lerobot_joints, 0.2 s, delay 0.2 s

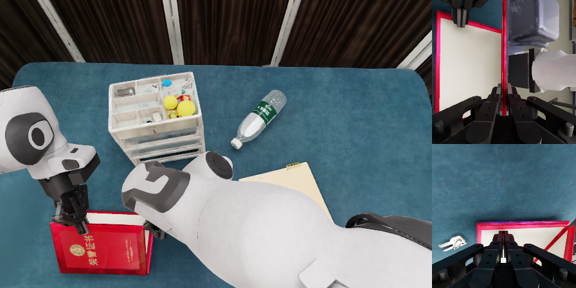R joints 20 26 19 -133 68 149 17, 339 139 33, -26 56 -79, -97 -11 24, 2. L joints 28 14 -20 -131 -2 99 50, 326 274 134, -68 -21 -70, -72 2 70, 5. Camera 246 -29 857, 36 -1 -93, -1 -100 1
{"right_j1.pos": 20.1, "right_j2.pos": 26.5, "right_j3.pos": 19.3, "right_j4.pos": -133.0, "right_j5.pos": 68.2, "right_j6.pos": 148.9, "right_j7.pos": 17.5, "right_grip.pos": 2, "left_j1.pos": 28.0, "left_j2.pos": 13.8, "left_j3.pos": -19.8, "left_j4.pos": -131.1, "left_j5.pos": -2.3, "left_j6.pos": 99.1, "left_j7.pos": 49.5, "left_grip.pos": 6}

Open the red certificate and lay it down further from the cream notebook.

{"right_j1.pos": 18.8, "right_j2.pos": 24.8, "right_j3.pos": 18.1, "right_j4.pos": -131.6, "right_j5.pos": 61.1, "right_j6.pos": 140.7, "right_j7.pos": 22.2, "right_grip.pos": 0, "left_j1.pos": 28.9, "left_j2.pos": -3.5, "left_j3.pos": -19.5, "left_j4.pos": -135.7, "left_j5.pos": -7.7, "left_j6.pos": 93.4, "left_j7.pos": 55.8, "left_grip.pos": 0}
